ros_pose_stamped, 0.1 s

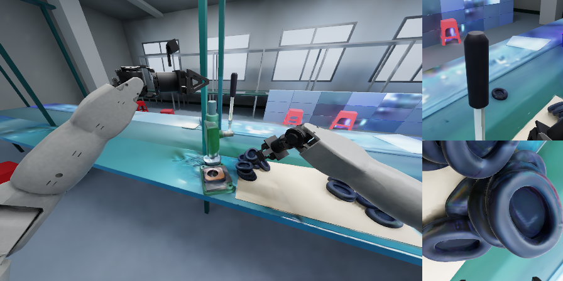R 636 -209 164, 60 15 -79, 67 45 59, 35. L 603 91 488, 42 -91 0, -91 -42 0, 58. Base. Camera 147 59 506, 88 1 -48, 0 -100 0
right_pose: {position: {x: 0.6360, y: -0.2087, z: 0.1641}, orientation: {x: 0.474, y: 0.818, z: 0.226, w: 0.234}}
right_gripper: {position: 0.0353}
left_pose: {position: {x: 0.6030, y: 0.0914, z: 0.4879}, orientation: {x: 0.596, y: -0.382, z: 0.596, w: 0.378}}
left_gripper: {position: 0.0582}
base: {forward: 0.0000, left: 0.0000, turn_left: 0.000}

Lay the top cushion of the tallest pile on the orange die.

right_pose: {position: {x: 0.6450, y: -0.2100, z: 0.1567}, orientation: {x: 0.480, y: 0.816, z: 0.223, w: 0.230}}
right_gripper: {position: 0.0352}
left_pose: {position: {x: 0.6029, y: 0.0911, z: 0.4880}, orientation: {x: 0.595, y: -0.382, z: 0.597, w: 0.378}}
left_gripper: {position: 0.0574}
base: {forward: -0.0003, left: -0.0001, turn_left: 0.000}
